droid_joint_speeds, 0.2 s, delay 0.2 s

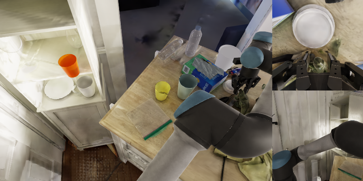R joints -241 -28 34 -84 -103 -46, 459 -675 42, -29 7 -95, -24 -97 0, 40. Camera 149 -4 793, 54 -17 -82, -32 -95 -1

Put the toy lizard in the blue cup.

[0.01, 0.01, -0.01, 0.02, -0.02, 0.01, 1.00]
